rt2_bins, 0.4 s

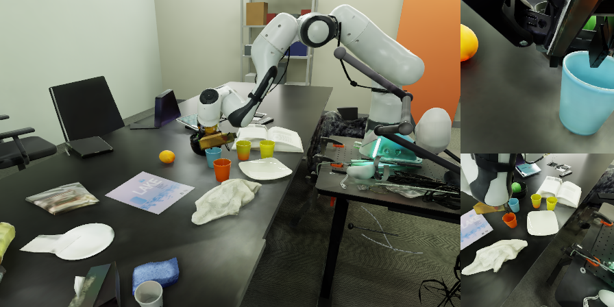R 704 134 114, 31 -51 -81, -75 -65 13, 29. Camera 98 1264 614, 37 -85 -38, -92 -39 -1

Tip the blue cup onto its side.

0 128 128 128 129 128 128 169
